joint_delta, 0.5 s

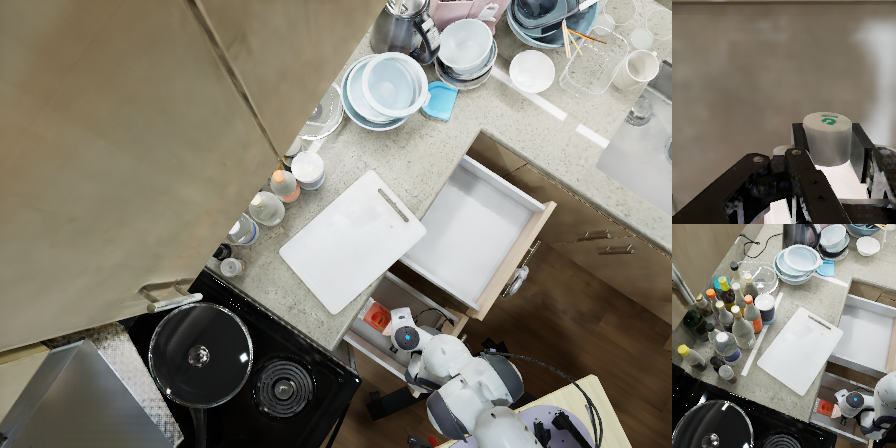R joints 6 91 0 -95 -34 179 12, 377 72 -339, -13 -4 -99, -48 87 3, 31. Camera 702 173 1436, 7 -3 -100, -44 -90 0

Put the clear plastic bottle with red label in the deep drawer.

R506569491596499513499469
